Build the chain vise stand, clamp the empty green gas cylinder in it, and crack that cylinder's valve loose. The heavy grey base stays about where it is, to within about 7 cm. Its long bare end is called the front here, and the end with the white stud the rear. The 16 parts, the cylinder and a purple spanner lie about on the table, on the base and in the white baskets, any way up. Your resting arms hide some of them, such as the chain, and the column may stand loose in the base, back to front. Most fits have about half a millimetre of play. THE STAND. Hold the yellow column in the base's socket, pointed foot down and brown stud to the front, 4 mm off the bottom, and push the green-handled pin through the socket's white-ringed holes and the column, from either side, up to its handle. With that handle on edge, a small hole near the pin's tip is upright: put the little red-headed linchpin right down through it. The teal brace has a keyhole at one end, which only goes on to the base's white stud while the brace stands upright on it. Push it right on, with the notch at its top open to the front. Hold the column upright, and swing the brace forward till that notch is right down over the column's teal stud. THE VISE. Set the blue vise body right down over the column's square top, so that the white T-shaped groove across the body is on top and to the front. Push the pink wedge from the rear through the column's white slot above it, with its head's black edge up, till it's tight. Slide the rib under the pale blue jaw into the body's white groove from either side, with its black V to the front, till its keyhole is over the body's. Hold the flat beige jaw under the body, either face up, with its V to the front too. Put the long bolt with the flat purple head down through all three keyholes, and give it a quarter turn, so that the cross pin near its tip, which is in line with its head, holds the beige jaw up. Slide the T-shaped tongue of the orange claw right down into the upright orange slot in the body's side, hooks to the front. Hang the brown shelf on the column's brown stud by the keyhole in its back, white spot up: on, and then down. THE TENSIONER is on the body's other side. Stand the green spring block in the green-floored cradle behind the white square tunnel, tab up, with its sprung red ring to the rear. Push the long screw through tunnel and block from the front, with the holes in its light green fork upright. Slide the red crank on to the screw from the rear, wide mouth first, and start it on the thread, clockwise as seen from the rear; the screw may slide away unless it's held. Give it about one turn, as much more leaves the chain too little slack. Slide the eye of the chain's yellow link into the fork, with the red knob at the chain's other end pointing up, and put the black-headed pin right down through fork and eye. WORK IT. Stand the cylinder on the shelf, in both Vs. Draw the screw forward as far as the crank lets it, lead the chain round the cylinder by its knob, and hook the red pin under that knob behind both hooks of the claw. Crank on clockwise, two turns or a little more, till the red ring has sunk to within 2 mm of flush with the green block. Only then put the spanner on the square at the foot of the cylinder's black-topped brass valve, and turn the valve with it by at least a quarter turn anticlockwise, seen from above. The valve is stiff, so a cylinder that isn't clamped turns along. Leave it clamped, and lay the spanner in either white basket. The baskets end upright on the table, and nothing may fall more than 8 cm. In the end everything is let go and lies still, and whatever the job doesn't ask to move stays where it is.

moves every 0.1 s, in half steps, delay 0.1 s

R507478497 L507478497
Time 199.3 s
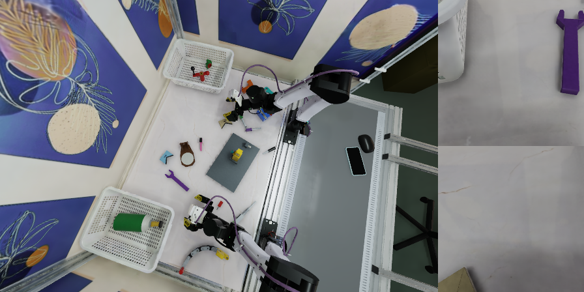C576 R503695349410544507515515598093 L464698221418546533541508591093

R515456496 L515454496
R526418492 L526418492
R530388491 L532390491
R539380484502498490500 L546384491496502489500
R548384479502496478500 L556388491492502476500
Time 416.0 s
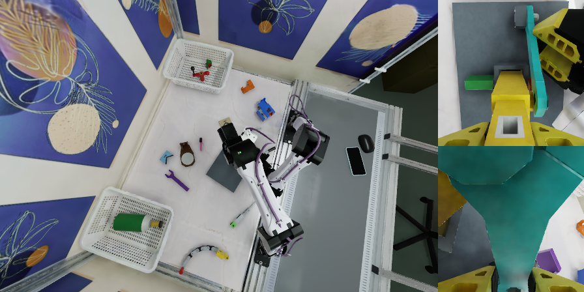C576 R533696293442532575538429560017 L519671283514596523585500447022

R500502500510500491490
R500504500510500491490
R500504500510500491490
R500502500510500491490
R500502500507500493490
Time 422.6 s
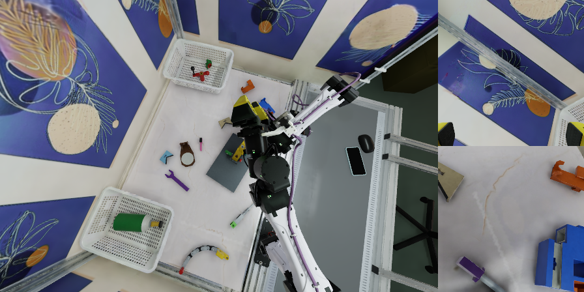C576 R541680323468563571566460564092 L517593304484481597554581524070

R509504506485504504500 L501422445530496501500
R509506508485504504500 L501420443530496501500
R508506503487502504500 L500424449528494503500
R504506499487502504500 L500426453526494504500
R503506494487500504500 L497430457524494504500
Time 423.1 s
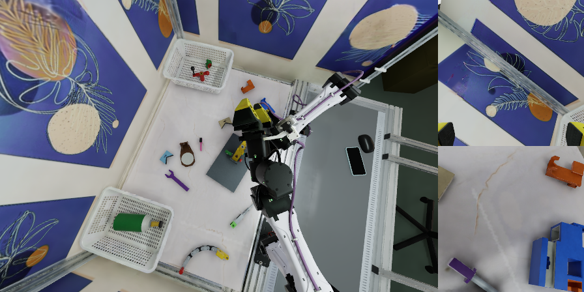C576 R542680326470564571567461563092 L517591301484478596555579527070

R503506494487500506500 L497434459522494504500
R503506494489500506500 L497436459522494504500
R503504494489500506500 L497436459522494504500
R501504494491500505500 L496440463522494504500
R499504494493500503500 L496456475516496503500
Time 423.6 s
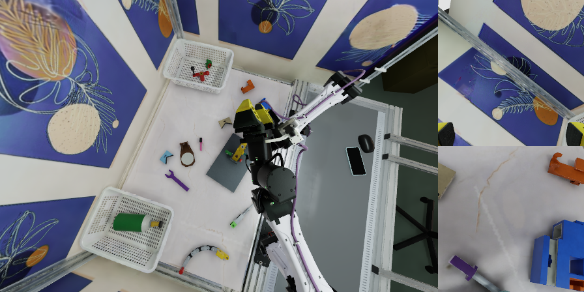C576 R542680326470566569567464565092 L518587298484473595555578531070

R501504496 L496480489508496501500
L491502503
L493508505
L493510505
L493510505
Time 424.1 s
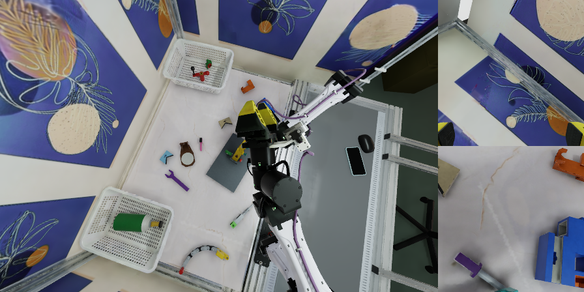C576 R542681325469568567568466565092 L518582295484467593553576537070

L495510505
L497510506
L497510506
L499510506
L499508506
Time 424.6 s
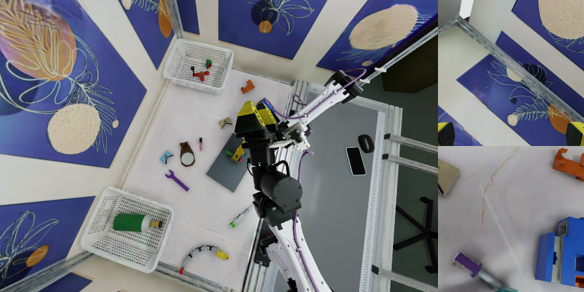C576 R542680325469568567568466565092 L517582295482467593553576538070

L499508506
L499508506
L499508506
L499508506
L499508506
L499508506
L499506504
R513500522494506499500 L520500479504506490500
R525500545486512498500 L540494456509508481500
R533502558480518497500 L557486434514512474500
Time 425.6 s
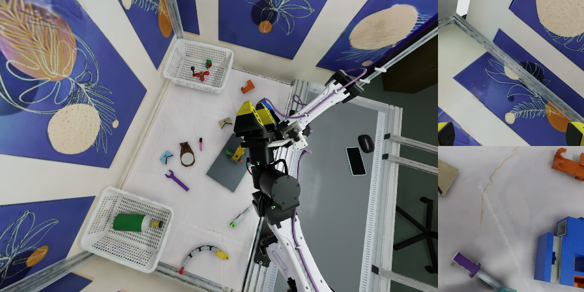C576 R543680327470568567568466565092 L517585296482469593555576536070

R541512559474518498500 L574466419517514470500
R546524554470516497500 L581460416518516466500
R545532548470512497500 L573472425514514466500
R541538537469510501500 L567502438504514460500
R536546528469506505500 L565524448497514457500
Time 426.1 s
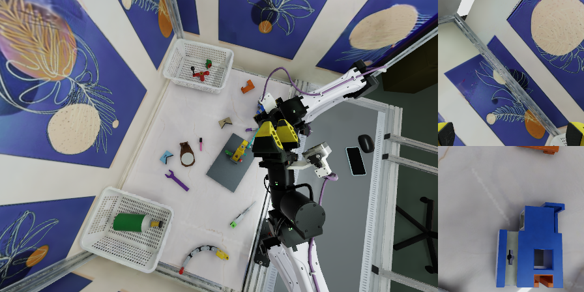C576 R554682342480578560579476557092 L530583284484467593569563535070

R523542518475502506500 L553528458494512463500
R513538508478500509500 L552532454492512462500
R502536502480498511500 L551536450490510462500
R498534502482498509500 L548538453490510464500
R490522496489496508500 L549542451488508464500
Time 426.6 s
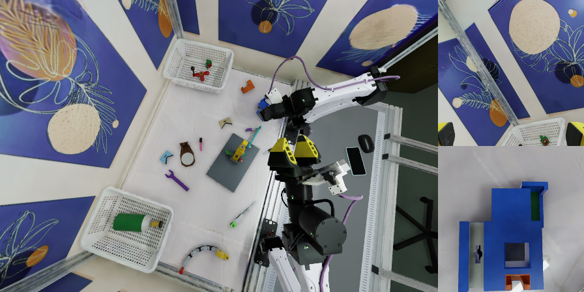C576 R563689348482584551583485554092 L542591277486476596584548525070

R481510491493494507500 L545548451484508463500
R475504490495494507500 L544554453483506465500
R479502493495496507500 L539558448481504468500
R481502493495498505500 L537562447481502470500
R481502493495498505500 L535568445479502470500
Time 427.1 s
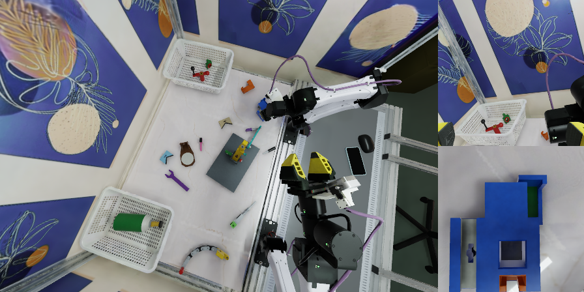C576 R564691348481585548583487555092 L553601269489489599593534514070

R483502493497498506500 L521548457483500477500
R488502496 L513552458483498479500
R492500499 L514558454483496481500
R498502500 L525570445479498480500
L516552454484498483500
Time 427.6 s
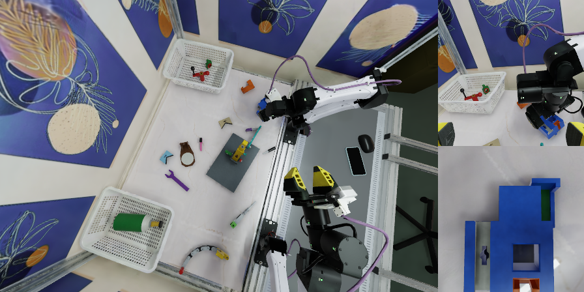C576 R561691347478586547583491556092 L559613261490504599596525509070

L505554456486492488500
L501564456485490490500
L508576449481490491500
L501554458487490492500
L490556464490482496500
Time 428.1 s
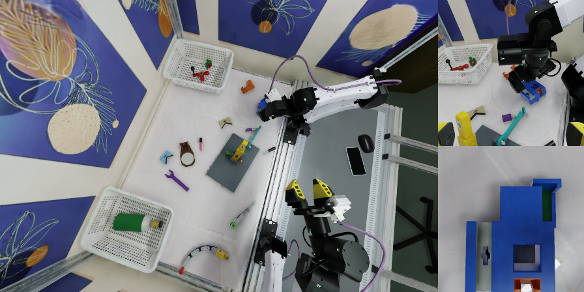C576 R561691347477586547583491556092 L564625253490517598597522506070

L485566467493474503500
L490580464493472507500
L483576477498462512500
L469566491506452515500
L463550506512450514500
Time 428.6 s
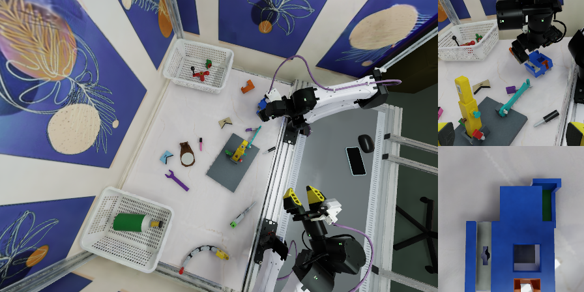C576 R561691347477586547583491556092 L565641248478523595595529515070

L467530513519454509500
L471504514524462502500
L476490512527466498500
L478488511525472496500
L478490509521474497500
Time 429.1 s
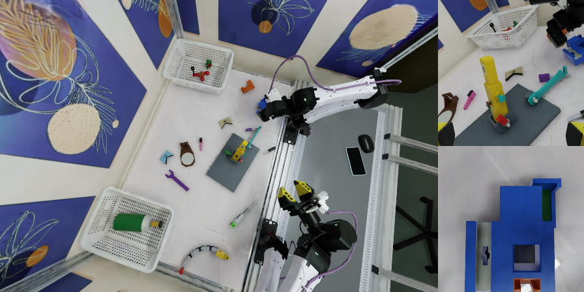C576 R561691347477586547583491556092 L562651251455516588585539536070

L474494508518476499500
L475496506516476501500
L473500504514476500500
L475498504514478500500
L473500504514478500500
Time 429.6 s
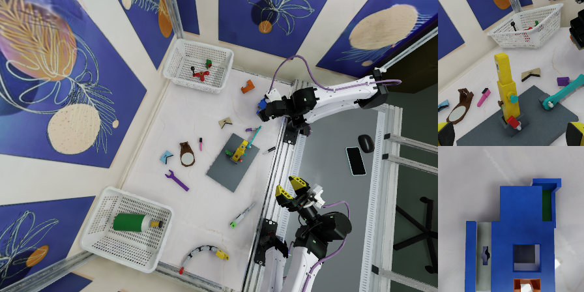C576 R561691347477586547583491556092 L559654253444510582578539549070

L471504501512478500500
L472502499512478498500
L474498498512480498500
L476498496511484498500
L479500494508486499500
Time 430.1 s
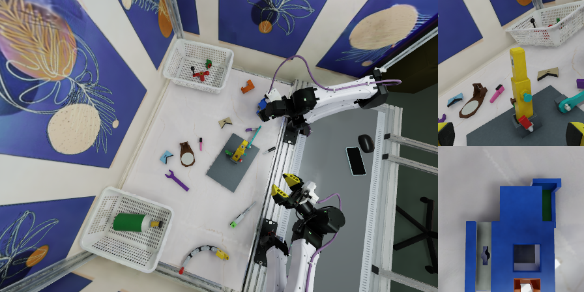C576 R561691347477586547583491556092 L555657255434506575571539559070

L479500494508486499500
L481502495506486499500
L483502495506488499500
L487496494506492499500
L491496494506494499500
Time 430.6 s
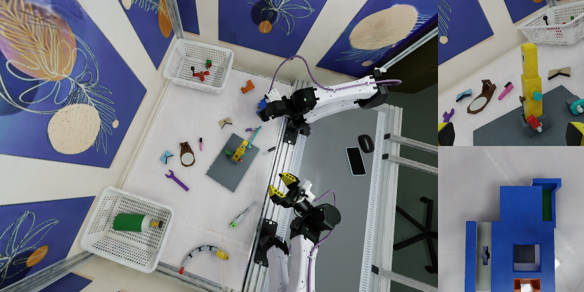C576 R561691347477586547583491556092 L552659254429504571566538564070

L493494495504496499500
L492494497
L494494497
L494494497
L496496497
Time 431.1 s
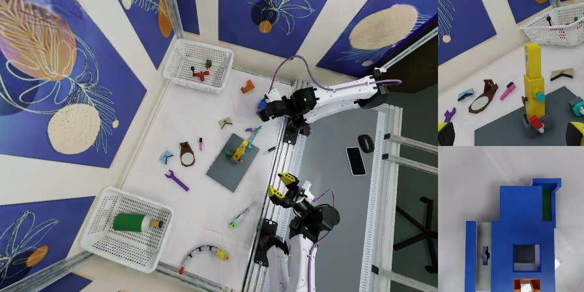C576 R561691347477586547583491556092 L551659254428503570566537566070

L496496497
L496496497
L498498498
hold
hold
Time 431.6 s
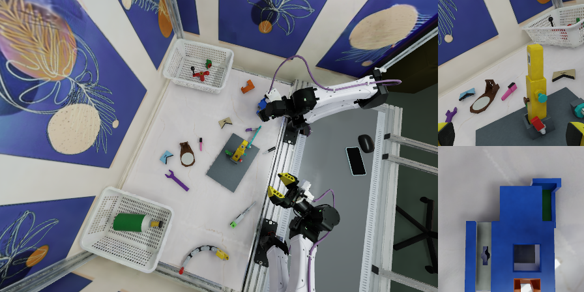C576 R561691347477586547583491556092 L551658254428503569565537566070

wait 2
R497514508
R491528515
R487540518
R479536515
R472528510497492506500
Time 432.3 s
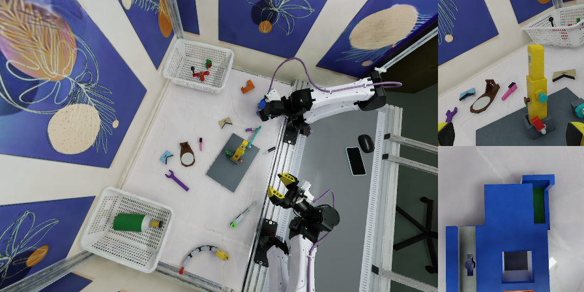C576 R563696350482586548584488553092 L551658254428503569565537567070

R471520505497490508500
R471516503497490508500
R475516502497490506500
R477514502495492505500
R479516503495492503500
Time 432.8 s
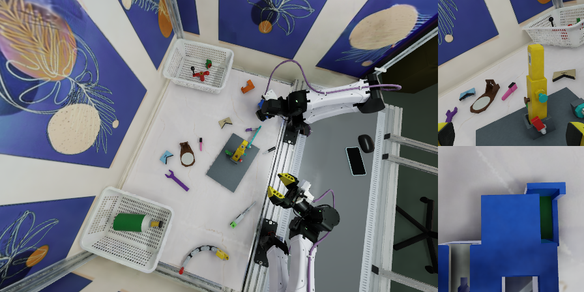C576 R561700352480585548584489554092 L551658254428503569565537567070

R481516503495494503500
R484516499496492501500
R490512496496492499500
R495510495496492499500
R499510494496494497500
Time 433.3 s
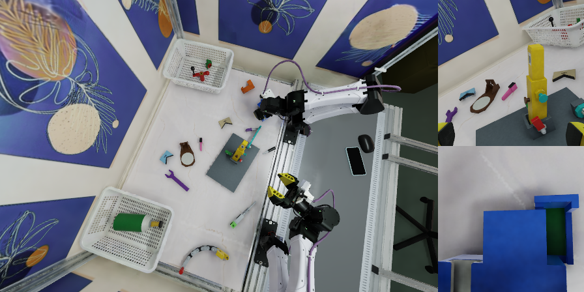C576 R558702354478585548584491554092 L551658254428503569565537567070

R499510494496494497500
R501510494496494497500
R501510494496494497500
R503508494496496497500
R503508494496498497500
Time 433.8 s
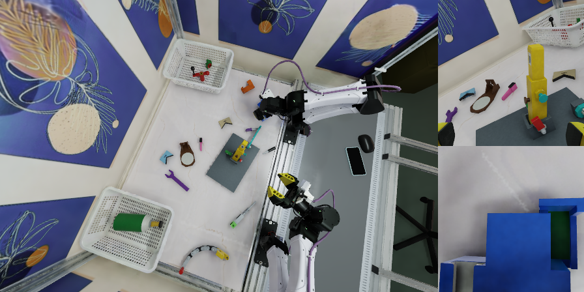C576 R558702354477584548583491555092 L551658254428503569565537567070

R505508493
R505508493
R505508495496498497460
R505508495496498497460
R507506495497498495460
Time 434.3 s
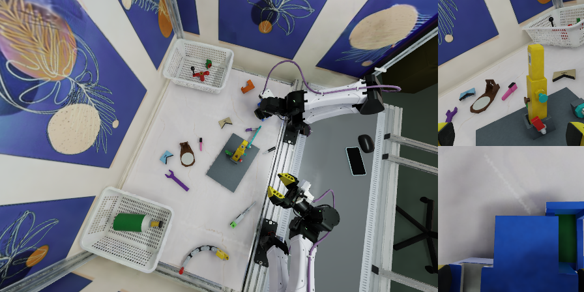C576 R557702354475584548583492556065 L551658254428503569565537567070

R507510493495498495460
R509510493495498495460
R509508493497500495460
R509510493497500495490
R509508493497500495490
R509510493495500495490
R509510493495500495490
R507510493495500495490
R509508493497500495490
R509508493497500495490
R509510493497500495490
R509510493495500495490
R509510493495500495490
R507510493495500495490
R507508493497500495490
R509508493497500495490
R509510493497500495537
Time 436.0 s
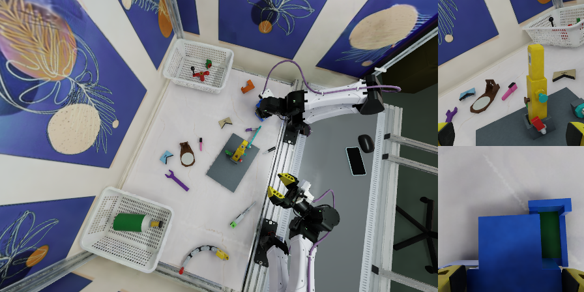C576 R557701354475584549583492556056 L551658254428503569565537567070

R509510493495500495537
R507508493495500495531
R503502494
R503500496
R503500496
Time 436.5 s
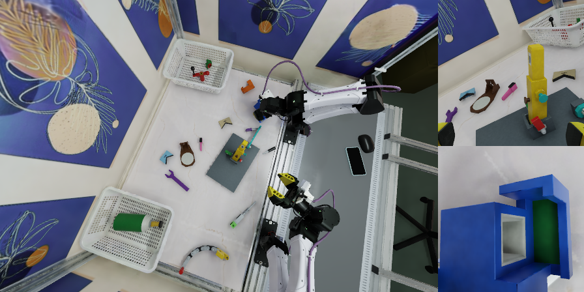C576 R557703353476585547582492556091 L551658254428503569565537567070

R503500496
R508484489
R511468482
R518450475
R519440471
R514432474501504504500
R511430480503508509500
R507442493505510509500
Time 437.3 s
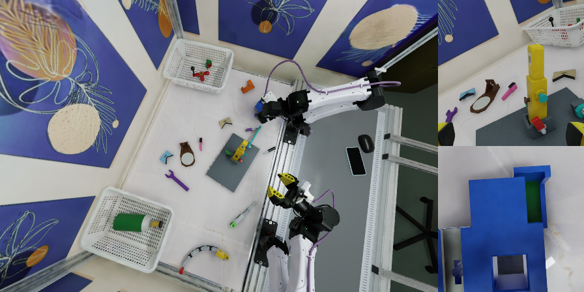C576 R561698347480588544579488560092 L551658254428503569565537567070

R503456505505512509500
R500466512507510509500
R494468511506508511500
R488466510506506513500
R486466510508506515500
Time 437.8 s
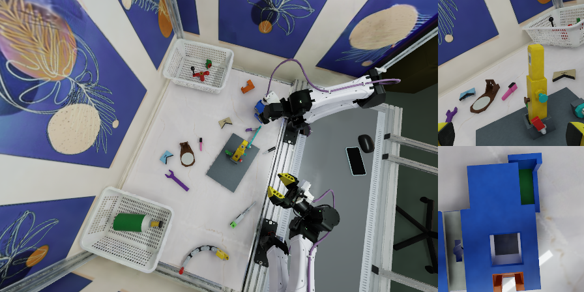C576 R563695346482588543580487558092 L551658254428503569565537567070

R486470510506506513500
R492480509507504509500
R497490506
R499496504
hold
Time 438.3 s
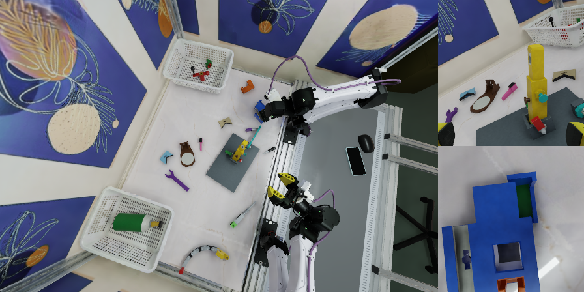C576 R561691347479586547583491555092 L551658254428503569565537567070

hold
hold
hold
R491494492500492500500 L503512517494506499520
R482486489500488502500 L505526533490514496520
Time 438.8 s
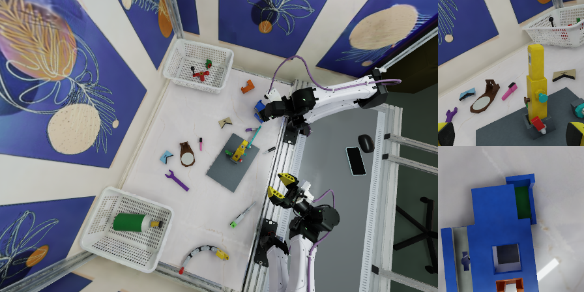C576 R561691347478586547583490555092 L551658254428503569565537567075

R476478486500482502500 L509546554483522493511
R474474484500480500500 L517562572478532488500
R482484487500482498500 L522550564482530487500
R479482482501478496500 L524550565483532479500
R475478478503474494500 L525554569484534475500
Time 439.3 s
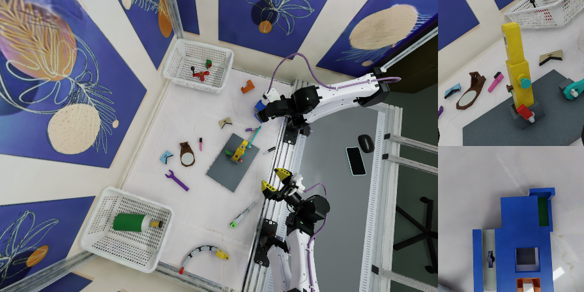C576 R557686345471584545578494562092 L550668260434513574571544555090

R475478478501476496500 L523546560485530477500
R466468470503468496478 L525552559484532473500
R461462465503462496478 L528552561485536467500
R467468468503466496488 L525540555488528472500
R466464462503462496500 L528542553489532470500
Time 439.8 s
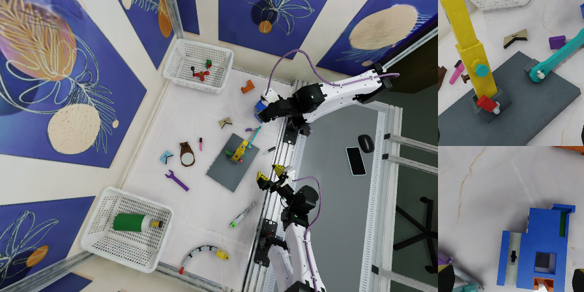C576 R551678340462583541567494574070 L549680268447531579582541539090

R465462456505458497500 L531540556491534466500
R468468460503464496500 L526528549495528469500
R465464456504462499500 L532524552497532467500
R465462452505458497500 L537520557500538464500
R469468454502462498500 L532510554503532468500
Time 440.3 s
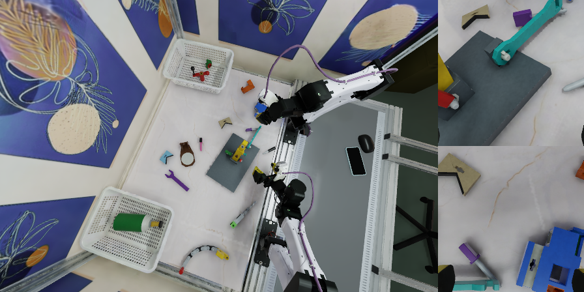C576 R545669333452581535550492586070 L550691272464547581592532522090

R468462450504460501500 L535502558507536469500
R469460444504458501500 L544490564514542466500
R472466449502462498500 L538480563517536472500
R472460447504460501500 L542472566519540473500
R473458443506458501500 L547464571522546475500
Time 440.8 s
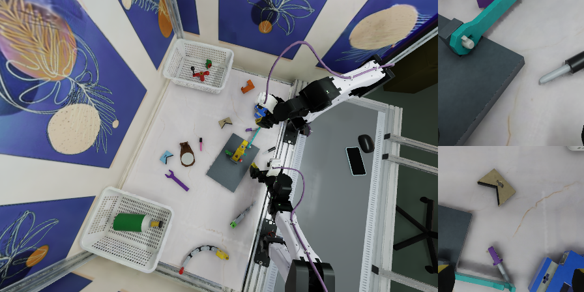C576 R540659325443578527531490595070 L552699276485557581599515507090

R476468447504462501500 L538460567524540480500
R477462444504460501500 L541458572527546482500
R478458438506456501500 L547454574529550484500
R479464442504462503500 L541454570529544486500
R480460438503460505500 L545450582530548491500
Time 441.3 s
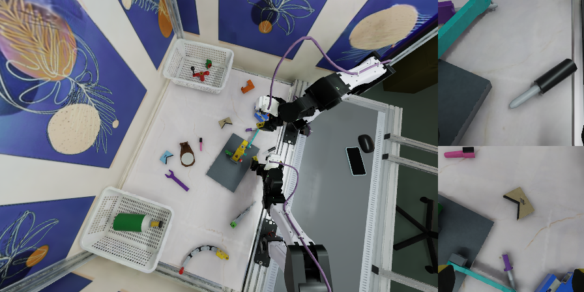C576 R536649317435574517510487599070 L556700284508556583599502488090

R482458436505458505500 L551450596531552495500
R481464440504462503500 L543452586531544499500
R483464441503462505500 L538458587528542503500
R487468443506464503500 L536466589523540506500
R488462435505460505500 L536472605521540507500
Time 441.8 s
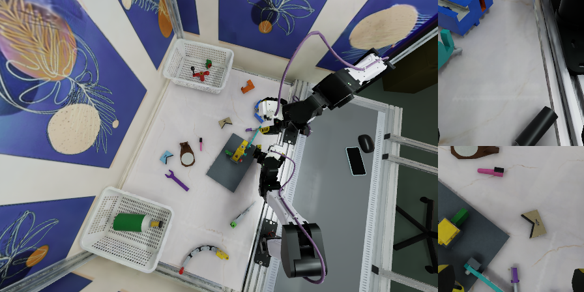C576 R535640309429571506491483598070 L562697297528549583595501468090

R488472447503470505500 L528482576515532507500
R490476452503470505500 L524496565507530507500
R490474450503470505500 L519510568498530510500
R491466442503466507500 L516514586496532512500
R491464442503466507500 L506518588494532511500
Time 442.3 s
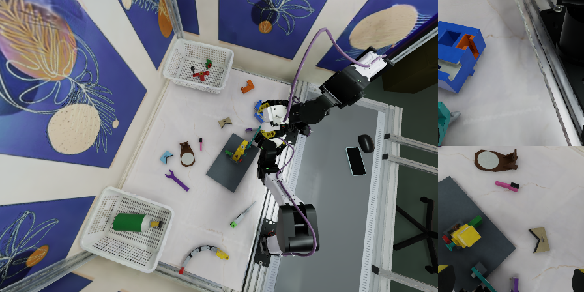C576 R534633302426567497477478595070 L565695314537546581589508455090

R493470444503468505500 L497524579488534512500
R491480454502474502500 L495528556487528508500
R492492462500480500500 L485528542485528508500
R493500470498486500500 L480530533481530505500
R492504472498488500500 L470526536481530503500
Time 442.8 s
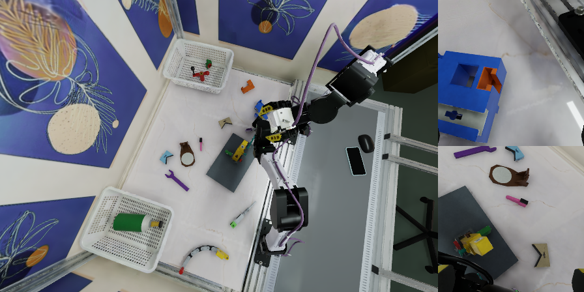C576 R534628298424565491467475591070 L562695330542554573582513444090

R492502472496490499500 L461524528482530501500
R492502474496490499500 L477526504482526497500
R492502474496490499500 L481526491483524495500
R492502476496492499500 L478526486483522491500
R491500480496494501500 L475520494487522492500
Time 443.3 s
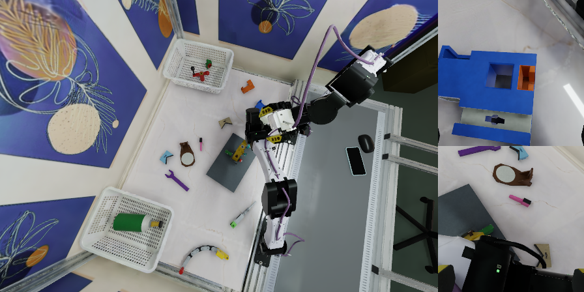C576 R535628296425566489464474590070 L555695336546561564575511435090

R490496484495496503500 L487518494491518490500
R493494491 L496516489491518490500
R495496495 L502516486492518489500
L499512492494518489500
L493512493496516489500
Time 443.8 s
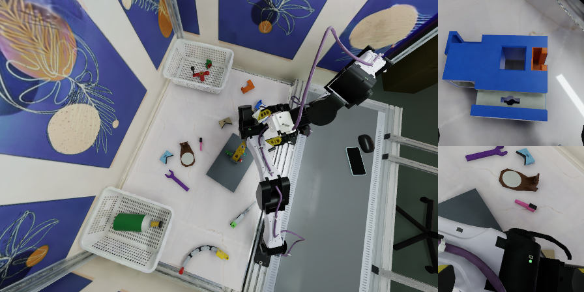C576 R534628294425565486462476589070 L550695336550564558572507431090

R500504502 L491514490496514489500
R502504502 L491514490496514487500
R502506502 L497514493496514487500
R502504502 L503514494498512488500
R502504502 L509516495498512488500
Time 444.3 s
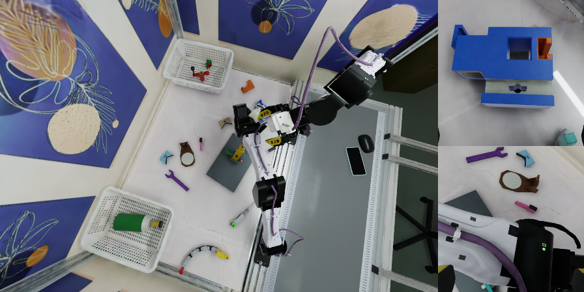C576 R533628294425564485462476589070 L546694335552565556570505429090

L513516494498510488500
L512514498500510490500
L510512500502508490500
L508512499502508490500
L506506499501506492500
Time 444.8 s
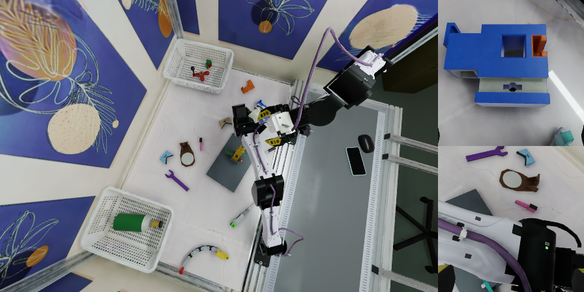C576 R533628294425565485462476589070 L547696334555565553568503427090

hold
L502494502
L500492502
hold
hold
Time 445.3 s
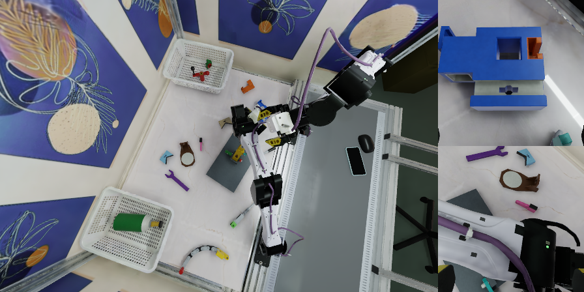C576 R534628294425565485462476589070 L547696335558562553566501425090

hold
hold
L509512510
L517524519
L524532526
L528534529
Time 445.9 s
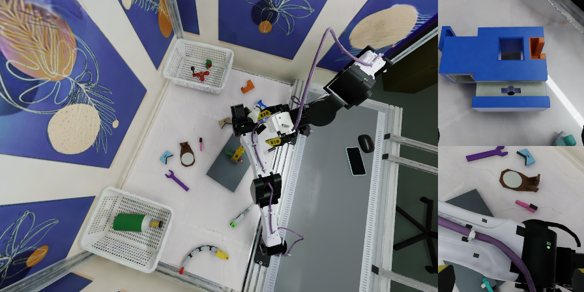C576 R534628294425565485462476589070 L547697335558562552566501425090

L532528529
L530516529
L522514526503496505500
L516512525503494505500
L512510526503494505500
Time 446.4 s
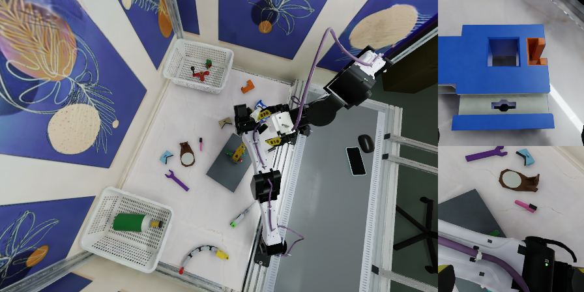C576 R533628294425565486462476589070 L552702338560562550565499424090

L512512528503494505500
L514516529503494505500
L514514525503494505500
L511510520503494507500
L507510519503494507500
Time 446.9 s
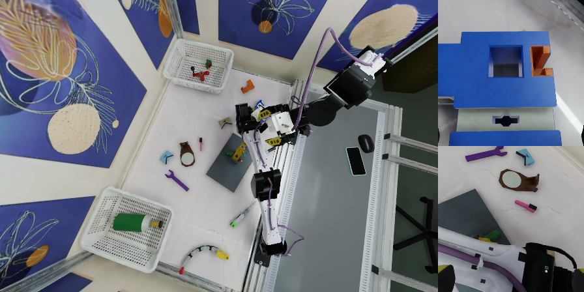C576 R533628294425565486462476589070 L553703340560562551565499424090

L503510517501494506500
L503508517501494506500
L503508517501494506500
L504510513501494506500
L504508511501496504500
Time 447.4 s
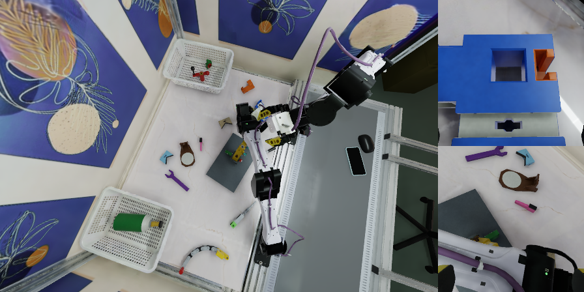C576 R533628294425565486462476589070 L554704341559562551566500425090

L501506508
L499506504
L496506501
L496504501
L498504500
